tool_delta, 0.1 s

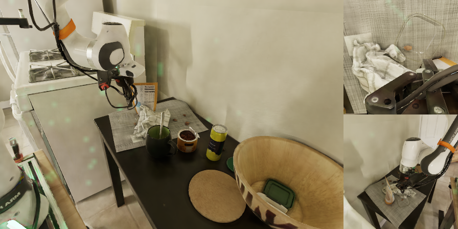R -175 403 713, 6 99 16, -35 -13 93, 2. Camera 519, 3 53 85, 100 -5 0

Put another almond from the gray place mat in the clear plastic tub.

R466472479501507509513
